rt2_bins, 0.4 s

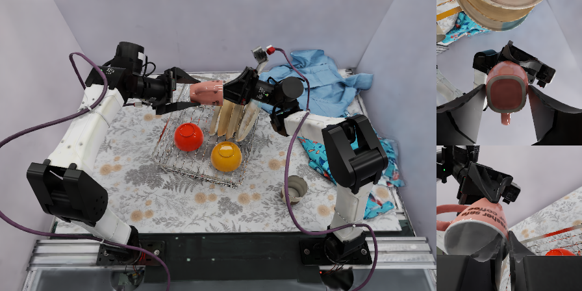R 388 35 297, 19 94 28, 82 0 -58, 6. L 361 98 311, 33 -73 -60, 88 0 48, 56. Camera -128 22 849, 52 2 -86, 0 -100 -2

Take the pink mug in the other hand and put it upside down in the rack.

0 129 128 127 127 129 128 182 127 126 129 128 128 128 154
